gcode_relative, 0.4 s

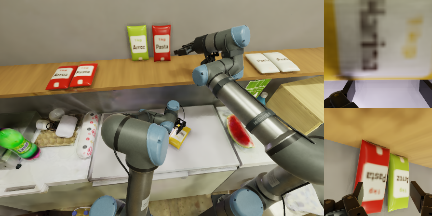R 632 -59 600, 61 64 -47, -72 69 0, 66. L 499 -28 17, 0 0 -100, -81 58 0, 87. Camera -97 59 973, 66 -2 -75, -4 -100 0

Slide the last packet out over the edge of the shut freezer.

T1 G91 G1 X0.0 Y0.0 Z0.0 A0.0 B0.0 C0.0 S65.7
T2 G91 G1 X-43.8 Y-53.4 Z-0.8 A0.1 B-0.1 C-12.1 S87.1
